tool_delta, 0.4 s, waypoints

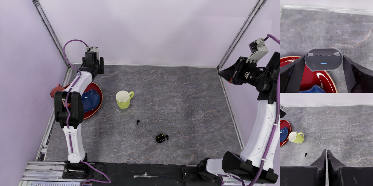R 345 509 430, -36 40 84, 91 35 22, 0. L -283 801 695, -18 57 80, 98 13 13, 68. Camera 939, 1 84 54, 100 -1 0

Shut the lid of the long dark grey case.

R500500500500500500500 L443437473508478478477
